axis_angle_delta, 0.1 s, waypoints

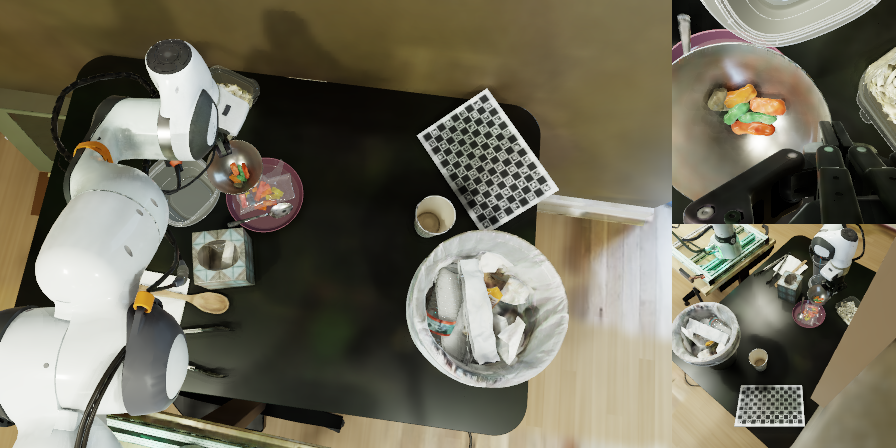R 690 94 171, 1 -2 -100, 82 57 -1, 3. Camera 340 -230 1188, 21 5 -98, 20 -98 0

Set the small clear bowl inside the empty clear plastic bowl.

position: -2.2 4.4 1.3; rotation: 0.12 0.07 -0.99 11.1; gripper: 0.0
